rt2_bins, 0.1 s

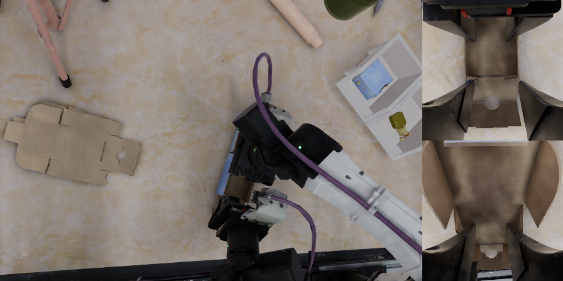R 272 -36 14, -2 0 -100, -32 -95 1, 40. L 202 -17 30, 70 -24 -67, -33 -94 0, 58. Camera 302 199 703, 5 -24 -97, -1 -97 24

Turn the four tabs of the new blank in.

0 128 128 128 128 128 128 147 126 129 128 128 126 127 42
